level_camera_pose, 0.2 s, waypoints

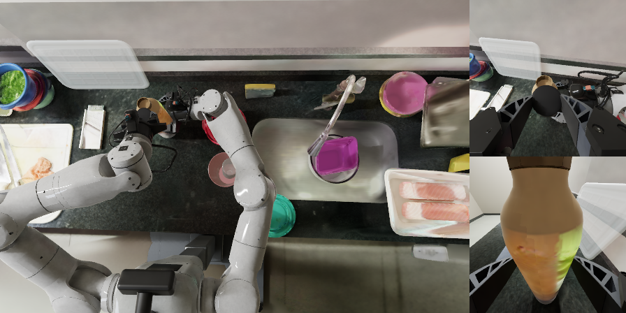R -285 988 326, -90 43 1, 1 0 100, 83. L -285 829 274, -14 68 72, 98 1 19, 49. Camera 1173, -1 98 17, 100 1 0
R429747332410543501501500600083 L429707318486568572598501519049

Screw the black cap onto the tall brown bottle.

R429747332410543501501500600068 L428707320484568571598501522035
